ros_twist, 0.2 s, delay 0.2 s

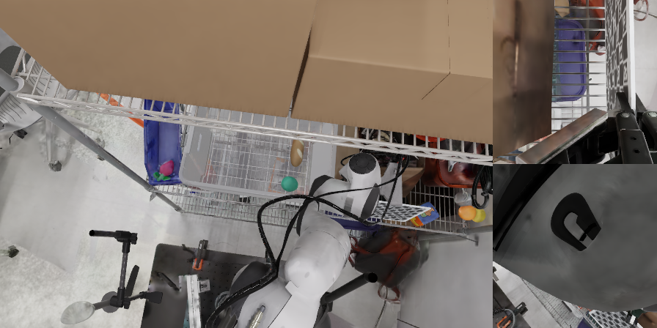R 591 -432 196, -9 -39 -92, -99 -3 10, 4. Camera 324 -40 1328, 28 5 -96, 17 -99 0

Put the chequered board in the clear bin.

twist: {linear: {x: 0.042, y: 0.050, z: 0.233}, angular: {x: -0.28, y: -0.29, z: -0.01}}
gripper: {position: 0.000}
